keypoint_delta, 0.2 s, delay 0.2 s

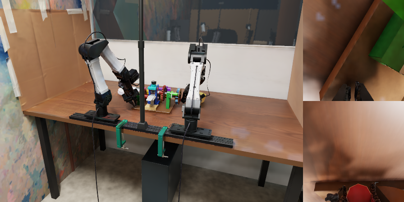R 215 535 1396, -48 86 16, -30 1 -95, 18. L -107 544 1336, 27 92 28, 90 -35 25, 9. Camera 575, 0 36 93, 100 0 0

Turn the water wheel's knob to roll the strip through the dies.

R503437523483488502494491536 L496508497490506494498501496
